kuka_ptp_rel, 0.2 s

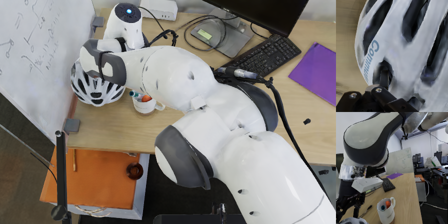R joints 32 70 -1 -58 21 146 11, 714 461 149, 18 34 -92, -9 94 33, 74. Camera 101 256 965, 46 -1 -89, -2 -100 1

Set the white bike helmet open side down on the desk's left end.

PTP_REL {A1 -0.94, A2 -2.04, A3 2.51, A4 -4.45, A5 0.08, A6 1.48, A7 -5.44}
GRIP(34.8)
